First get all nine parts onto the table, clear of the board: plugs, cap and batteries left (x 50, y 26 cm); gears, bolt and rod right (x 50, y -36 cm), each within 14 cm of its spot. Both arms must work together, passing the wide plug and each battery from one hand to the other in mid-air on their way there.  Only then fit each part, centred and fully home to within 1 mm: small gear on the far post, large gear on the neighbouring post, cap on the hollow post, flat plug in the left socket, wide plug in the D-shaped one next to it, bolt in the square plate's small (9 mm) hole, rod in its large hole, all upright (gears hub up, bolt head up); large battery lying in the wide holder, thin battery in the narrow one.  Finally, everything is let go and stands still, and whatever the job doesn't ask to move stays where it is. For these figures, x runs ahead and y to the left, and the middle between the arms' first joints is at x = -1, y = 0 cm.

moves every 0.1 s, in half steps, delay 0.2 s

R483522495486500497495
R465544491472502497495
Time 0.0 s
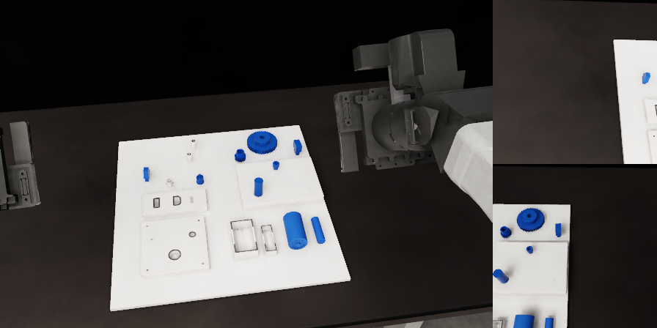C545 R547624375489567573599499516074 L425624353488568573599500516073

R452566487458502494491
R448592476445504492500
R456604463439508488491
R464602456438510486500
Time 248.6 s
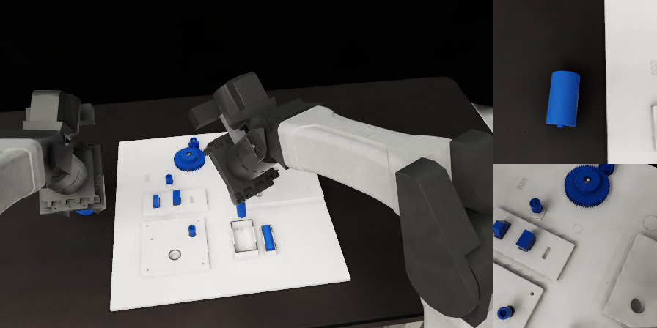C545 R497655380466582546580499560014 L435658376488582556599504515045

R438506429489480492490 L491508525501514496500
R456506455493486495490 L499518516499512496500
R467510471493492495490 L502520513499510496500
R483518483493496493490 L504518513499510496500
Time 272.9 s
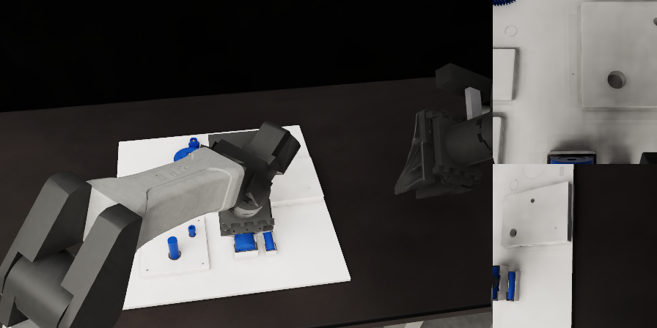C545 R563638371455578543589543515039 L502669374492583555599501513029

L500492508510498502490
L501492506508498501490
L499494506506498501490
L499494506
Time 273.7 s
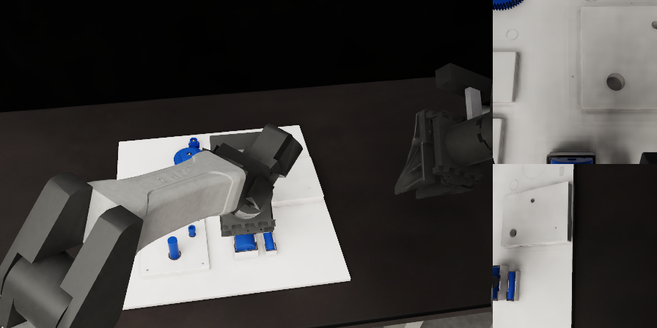C545 R563638371455578543589543515039 L502669374490581557599502513029

L499494504
L499494504
L499494504
L499494504
L499498504500500500514
L500500502500500500512
L500500500500500500511
L499504494
L497496481492502500500
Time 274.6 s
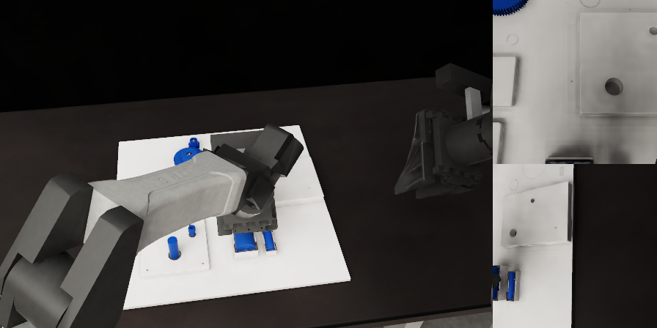C545 R563638371455578543589543515039 L503669375490580559599502514042

L495488471489502502500
L497472463487502502500
L496458456487502502500
L500456435485502501500
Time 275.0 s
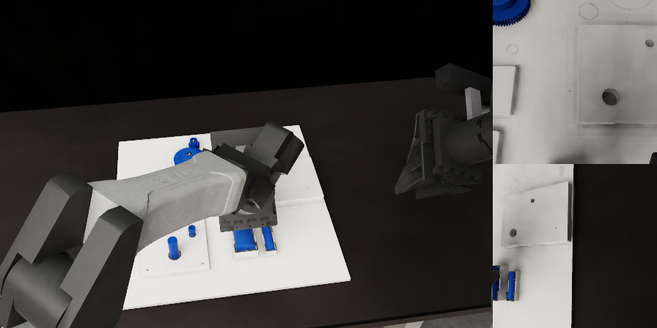C545 R563638371455578543589543515039 L503667377490578562599501515039

L505462422485502501500
L506472414485504503500
L498494422483502505500
L490512427478500508500
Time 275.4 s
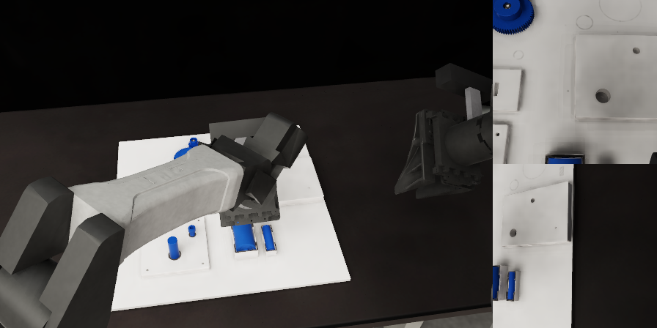C545 R563638371455578543589543515039 L504659373492576564599498514039

L484520432478500508500
L482518432478500510500
L486510432478502508500
L491504439480502506500
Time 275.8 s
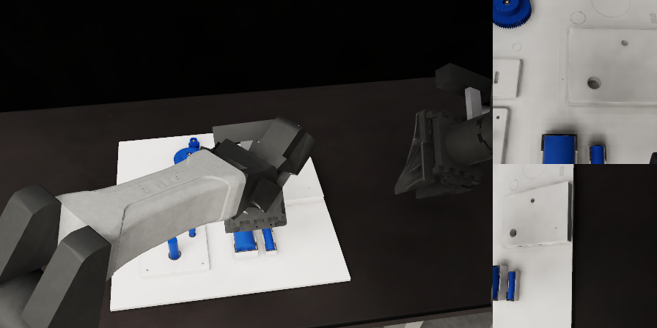C545 R563638371455578543589543515039 L506657368492576564599498514039

L489504441480500506500
L487508441480500506500
L485512438480500508500
L485516442480502508500
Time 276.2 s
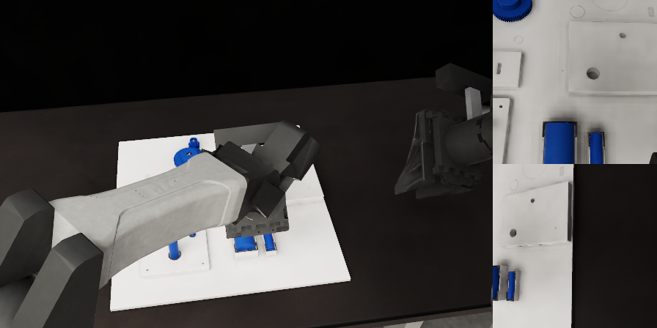C545 R563638371455578543589543515039 L506656366493576564599498514039

L483516448480502508500
L484516454480502506500
L484516458480500506500
L484516458482500507500
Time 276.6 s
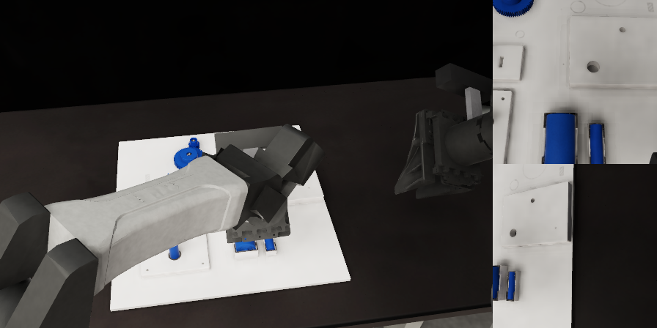C545 R563638371455578543589543515039 L507655363493577564599498514039

L484516458482502507500
L485514461482502507500
L490512468484502507500
L493510474487502504500
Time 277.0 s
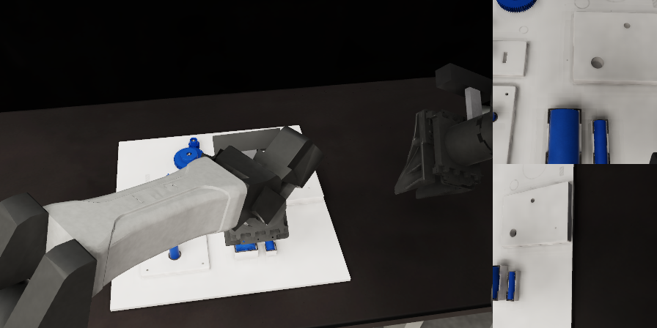C545 R563638371455578543589543515039 L506655362492577563599499515039

L499506484489502502500
L501502492494502499500
L504500499
L507498503
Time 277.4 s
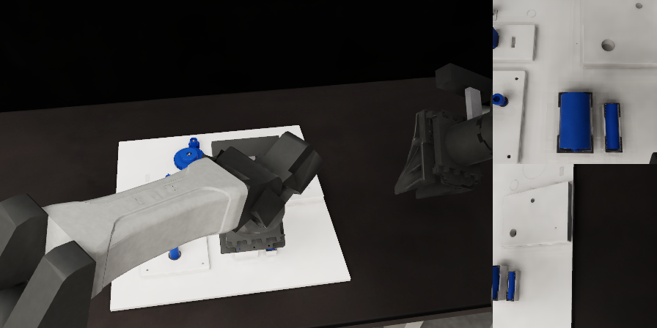C545 R563638371455578543589543515039 L504657358489581558599503514039

L507496505
L505496507
L505496507
L505496507
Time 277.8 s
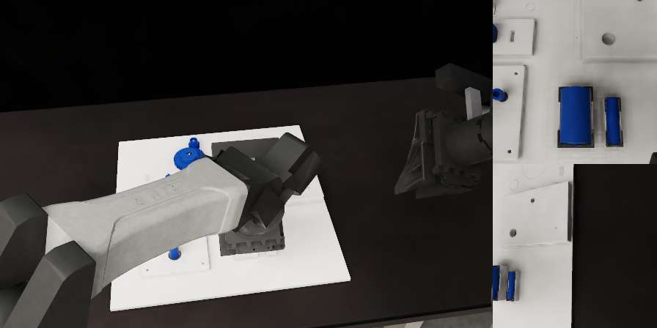C545 R563638371455578543589543515039 L504657357490582557599503514039

L505496507
L505496507
L503498505
L501500504
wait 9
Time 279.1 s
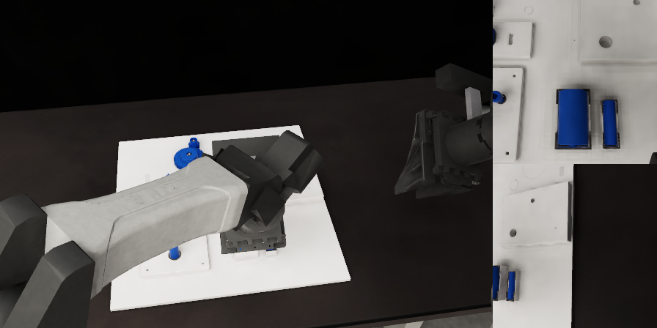C545 R563638371455578543589543515039 L505657358490581557599502514039

hold
hold
hold
hold
